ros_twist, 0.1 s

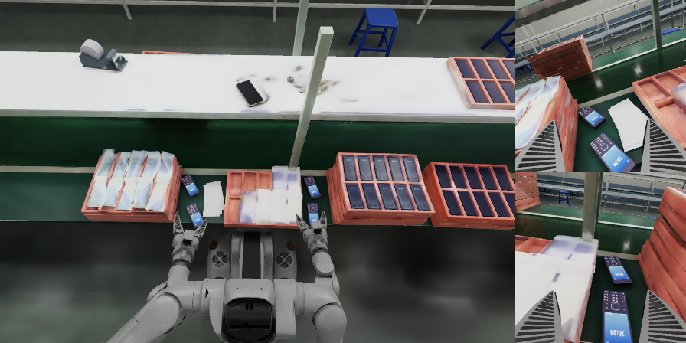R 419 -278 107, 89 2 -46, 7 -99 10, 119. L 363 271 190, 93 3 -37, -9 -95 -30, 119. Camera -105 -15 1394, 51 0 -86, 1 -100 1

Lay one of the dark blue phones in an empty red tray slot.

right_twist: {linear: {x: 0.139, y: -0.074, z: -0.091}, angular: {x: 0.23, y: 0.28, z: -0.09}}
right_gripper: {position: 0.119}
left_twist: {linear: {x: 0.000, y: 0.000, z: 0.000}, angular: {x: 0.00, y: 0.00, z: 0.00}}
left_gripper: {position: 0.119}
